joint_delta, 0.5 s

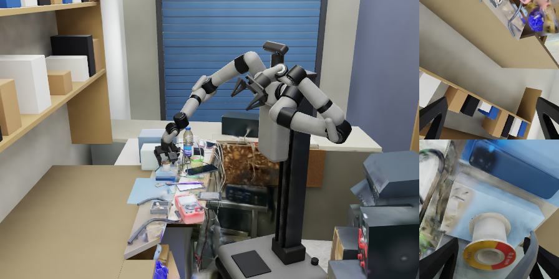R joints -52 32 -70 -84 -23 41 -69, 482 -177 62, 0 -18 -98, 100 8 -1, 66. L joints 44 70 125 -142 28 -37 -87, 280 250 469, 78 -2 -63, -31 85 -42, 89. Camera 920 1636 866, -33 -88 -34, -94 35 0

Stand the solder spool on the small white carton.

R499502502498501493501501
